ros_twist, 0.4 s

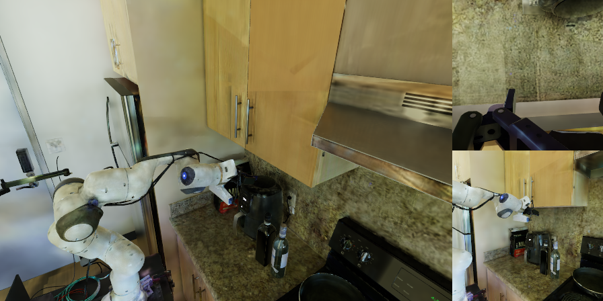R 594 -40 519, 92 21 -34, -20 98 6, 88. Camera 78 -812 1056, 41 81 -42, 89 -46 0

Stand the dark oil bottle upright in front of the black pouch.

twist: {linear: {x: 0.025, y: -0.049, z: -0.103}, angular: {x: -0.05, y: 0.34, z: -0.02}}
gripper: {position: 0.088}
